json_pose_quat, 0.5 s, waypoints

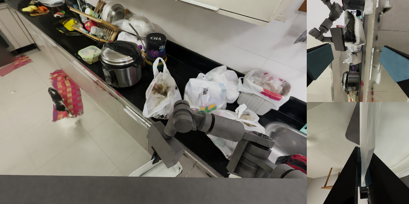R 276 -17 304, -27 27 -92, -84 -54 8, 4. L 146 155 279, 54 -84 0, 0 0 -100, 82. Base. Camera 70 -1 927, 64 -1 -77, 1 -100 1
{"right": {"position": [0.276, -0.017, 0.304], "rotation": [0.055, -0.857, 0.478, 0.187], "gripper": 0.004}, "left": {"position": [0.146, 0.155, 0.279], "rotation": [0.199, -0.198, 0.679, -0.678], "gripper": 0.082}, "base": [0.000, 0.000, 0.000]}

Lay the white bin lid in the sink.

{"right": {"position": [0.301, -0.020, 0.420], "rotation": [0.064, -0.842, 0.506, 0.175], "gripper": 0.000}, "left": {"rotation": [0.200, -0.198, 0.679, -0.678]}}
